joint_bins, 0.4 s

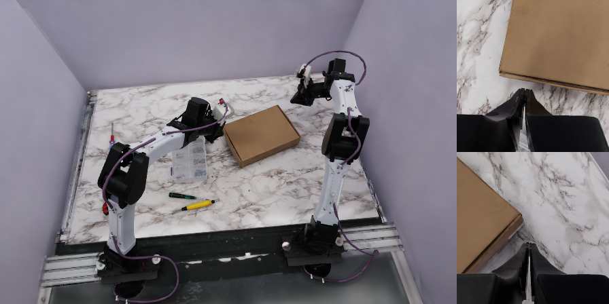R joints -16 141 128 -54 -55 -67, 551 -339 107, 43 73 -53, 88 -48 4, 0. L joints -33 121 87 -5 21 18, 437 -33 85, 39 -69 -61, -87 -49 -2, 0. Camera -129 -25 949, 48 -3 -88, -9 -100 -2

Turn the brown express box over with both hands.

128 128 128 127 129 129 0 128 128 128 128 128 128 0
